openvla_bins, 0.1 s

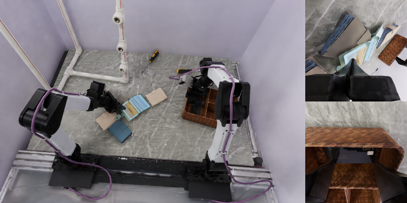R 243 -17 1012, -27 46 85, 31 -79 52, 85. L -159 30 1001, 53 4 85, 59 -74 -33, 0. Camera 910, 2 -52 -85

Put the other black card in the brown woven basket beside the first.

128 129 130 128 128 128 224 128 128 128 128 128 128 0
